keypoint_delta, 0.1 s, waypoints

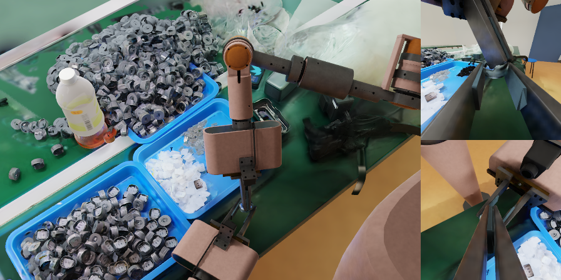R 71 875 424, 8 79 -61, -99 -2 -15, 0. L 70 899 421, 51 1 86, 86 0 -51, 25. Camera 988, 0 84 55, 100 0 0

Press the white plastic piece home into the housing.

R500504499500500502500500502 L500497500479498513523498487
